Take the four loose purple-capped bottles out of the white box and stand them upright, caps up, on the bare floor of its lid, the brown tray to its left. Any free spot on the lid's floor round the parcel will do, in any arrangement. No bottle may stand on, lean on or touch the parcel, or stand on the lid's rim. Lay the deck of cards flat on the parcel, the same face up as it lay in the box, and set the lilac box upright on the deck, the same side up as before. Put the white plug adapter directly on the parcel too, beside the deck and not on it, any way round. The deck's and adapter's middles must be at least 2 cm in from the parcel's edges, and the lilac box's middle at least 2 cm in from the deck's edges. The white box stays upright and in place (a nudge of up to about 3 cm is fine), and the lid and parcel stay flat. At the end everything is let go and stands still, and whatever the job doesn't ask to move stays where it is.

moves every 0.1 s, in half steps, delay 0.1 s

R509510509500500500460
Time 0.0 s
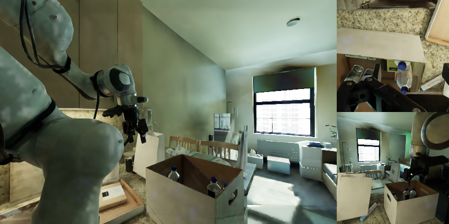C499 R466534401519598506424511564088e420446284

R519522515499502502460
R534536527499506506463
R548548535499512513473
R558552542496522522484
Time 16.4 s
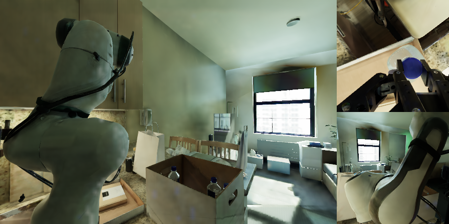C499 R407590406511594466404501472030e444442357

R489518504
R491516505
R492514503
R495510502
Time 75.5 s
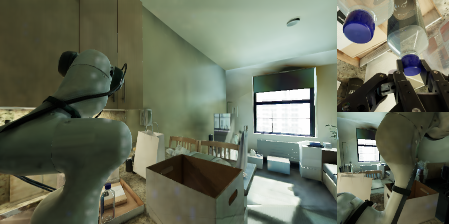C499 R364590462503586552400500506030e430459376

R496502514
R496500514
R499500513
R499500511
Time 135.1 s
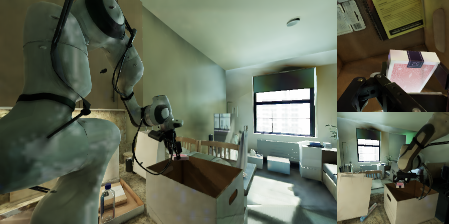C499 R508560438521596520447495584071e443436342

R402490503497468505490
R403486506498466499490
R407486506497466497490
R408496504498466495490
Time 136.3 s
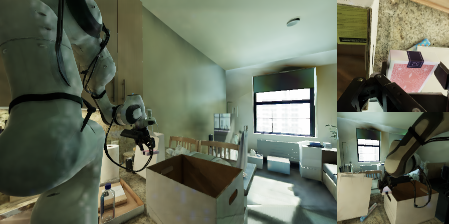C499 R469557449514594530417495556071e429436336

R419554522498470504490
R416552525499472506490
R414546529501472507490
R415540531501472507490
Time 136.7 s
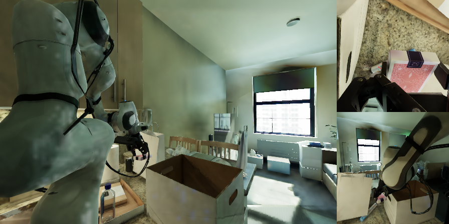C499 R457565453513594531409499543071e430437342

R416540530501470507490
R421540528500470504490
R426546527500470500490
R428550526500470500490
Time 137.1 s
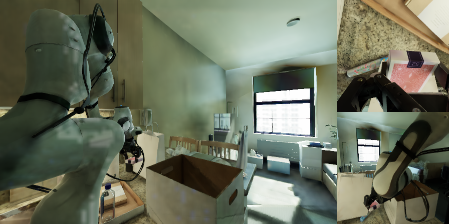C499 R444572457506594533405495531071e430440349

R430552527499472497490
R432556528499472497490
R431556530501470498490
R434554529501472498490
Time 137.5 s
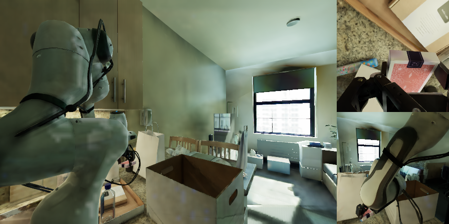C499 R431580462501594534402495517071e427445357

R434554529502472501490
R433554531502472501490
R433552531502472501490
R433556531502472501490
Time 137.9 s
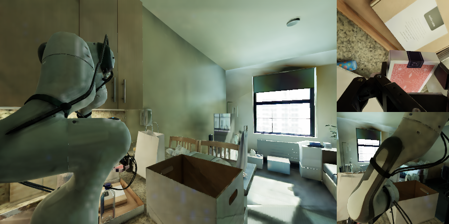C499 R420589466496594534400494504070e425451365

R432558533503470499490
R433560531504472500490
R438566529504474500490
R442572526504476502490
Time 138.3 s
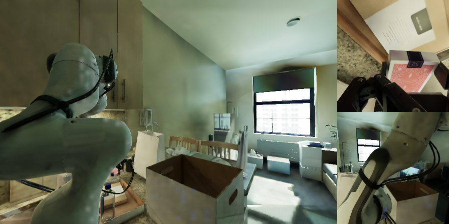C499 R410597470491594534401493492070e425457373

R447574524504478502490
R461580522503482499490
R474580519503486499490
R481574513503488499490
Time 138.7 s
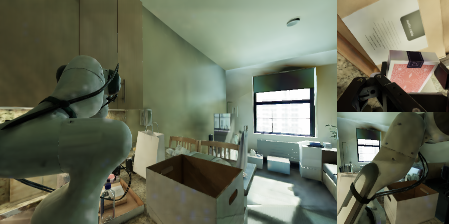C499 R402609472487593533402491484070e425466381

R484564510503488499490
R490542508503490499490
R492530507503490497490
R494524504503490497490
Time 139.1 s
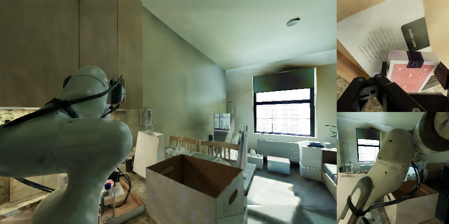C499 R401618473486593533402491483070e426474386

R493520501503490497490
R494520499501492498490
R495520497501492498490
R494512499501492498490
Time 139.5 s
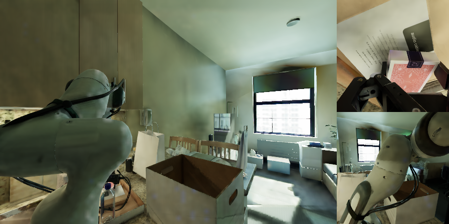C499 R401622474486593533402491482070e427477389

R495512497502492496490
R495514497502490496490
R495510497502490496490
R495508497503492497490
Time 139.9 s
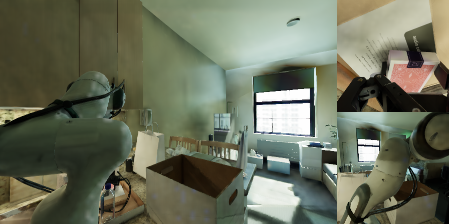C499 R401624474486593533402491483070e427479389

R494506495501492498490
R494506495501492498490
R494504493501492498490
R494504493501490498490
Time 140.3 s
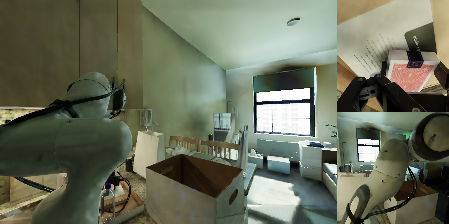C499 R401625475486593534402491483070e427480390

R496504494501490498490
R496504494501490498490
R497502492499492497490
R497502492
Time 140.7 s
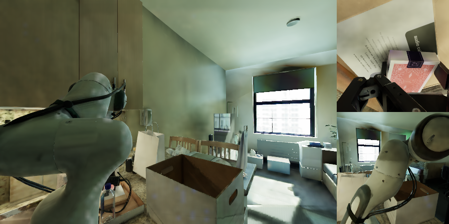C499 R401625475485593534402491480070e428480390

R495502491
R497502492
R497502492
R497502492
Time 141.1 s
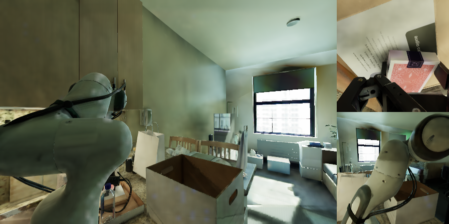C499 R400625475485593534403492479070e428480390

R499500493
R501500494
R504500495
R504500495
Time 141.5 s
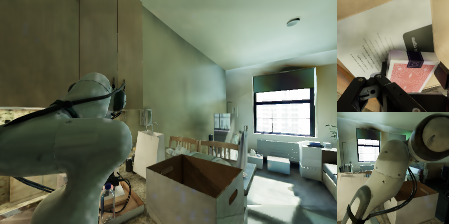C499 R399626474485593534403492478070e427480390

R506500496
R505498498
R505498498
R503498497
R503498499
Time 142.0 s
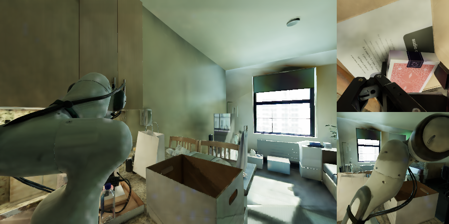C499 R400626474485593533403492478070e427480390

R503498499
R503498499
hold
hold
hold
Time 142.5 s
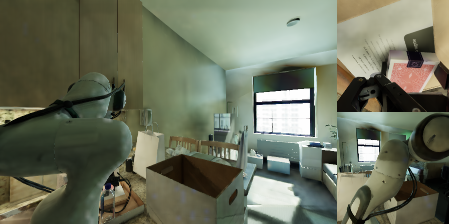C499 R400626474485593533403492478070e427480390

hold
hold
hold
hold
R497498501502500501515
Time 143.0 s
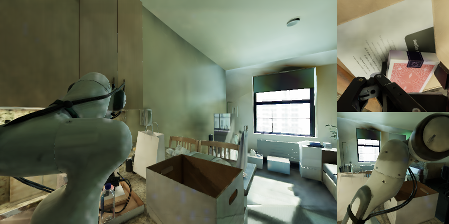C499 R400626474485593533403492479070e427480390

R497498501502500501515
R497498501502500501515
R497496501502500501509
R497494505
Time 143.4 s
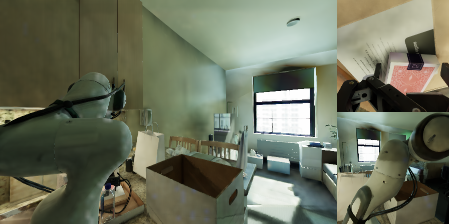C499 R400626473485593533403492479085e427480390

R497494505
R497494505
R497496505
R500498504
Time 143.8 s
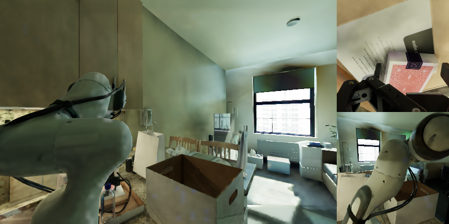C499 R400626473485593533403492478085e427480390

hold
hold
R504486500
R503472499
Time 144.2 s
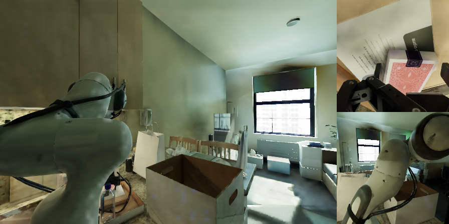C499 R400625474485593534403492479085e428479390

R510450493499500502500
R517434488498502504500
R532416477497502507500
R546406466496504514500
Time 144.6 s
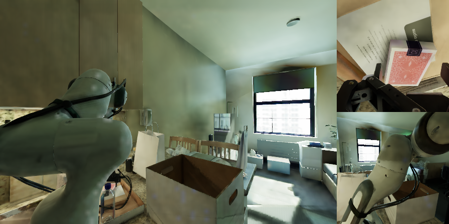C499 R401619475484592535402491480085e430475388

R566396453492504518492
R582390445491504520492
R597388437488504521495
R600386431486504520500
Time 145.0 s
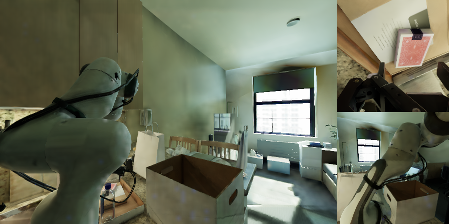C499 R410604471478591535403481486077e445463382

R601388428483504518500
R597388428481504518500
R594388429475506515500
R593384433474508512500
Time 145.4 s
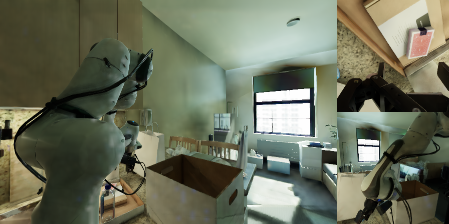C499 R427589463469591529405470492078e459450368

R592384434471510511500
R594382435470514508500
R597390437467516505500
R601398439464516501500
